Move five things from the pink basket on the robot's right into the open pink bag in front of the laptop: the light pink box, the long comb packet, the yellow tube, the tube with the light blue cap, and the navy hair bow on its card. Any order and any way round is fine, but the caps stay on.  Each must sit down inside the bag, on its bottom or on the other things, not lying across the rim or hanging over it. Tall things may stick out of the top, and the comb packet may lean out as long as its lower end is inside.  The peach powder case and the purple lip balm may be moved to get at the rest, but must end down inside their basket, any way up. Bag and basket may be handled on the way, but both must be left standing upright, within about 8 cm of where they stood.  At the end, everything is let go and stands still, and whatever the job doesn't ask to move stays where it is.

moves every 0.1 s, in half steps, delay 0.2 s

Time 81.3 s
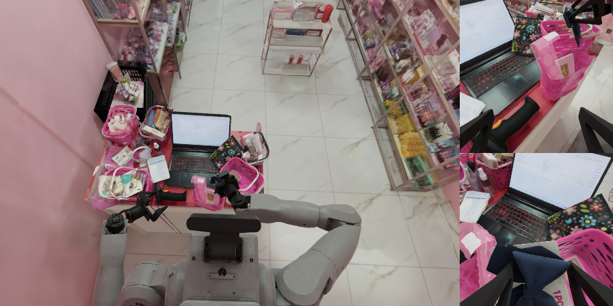C562 R495771362462549579590498544057e621747298 L425770334569542559565500424089e394775197

R467522460510520508490e374718312
R468522461511524509490e365712304
R471524460511526509490e361698302
R476526460511526509490e360682304
R479528461510526508490e363666307
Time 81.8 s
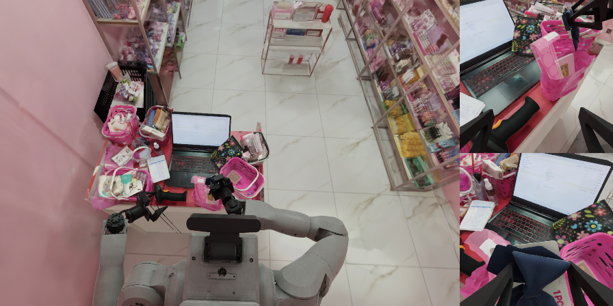C562 R488771359462543582591499542057e611766287 L425770334569542559565500424089e394775197

R482528465508526508490e367648313
R486528466508526506490e372632322
R487528469507526505490e377614330
R489528469505524504490e393592354
R493524475503518503490e416568383
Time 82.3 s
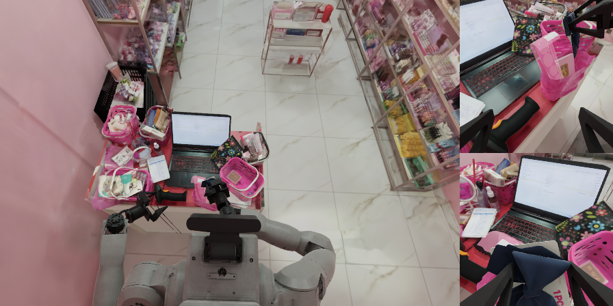C562 R484772355467537587593500536057e599782271 L425770334569542559565500424089e394775197

R495520481501514503490e440546415
R497516486499508502490e463526448
R495510491
R500496504
R503492508
